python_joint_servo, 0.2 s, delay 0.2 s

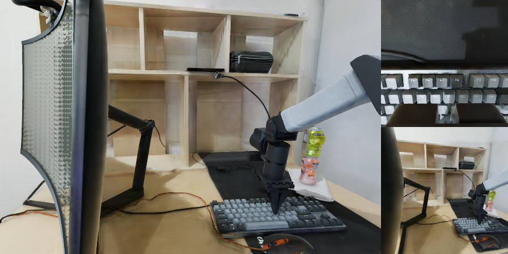R joints 10 120 90 -50 2 14, 386 71 45, 17 -1 -99, -8 -100 -1, 0. Camera -59 396 369, 97 -16 -16, -16 -99 1
arm.servo_j([0.170, 2.098, 1.563, -0.868, 0.037, 0.253])
arm.gripper.move(0.000)

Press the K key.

arm.servo_j([0.169, 2.094, 1.613, -0.939, 0.036, 0.252])
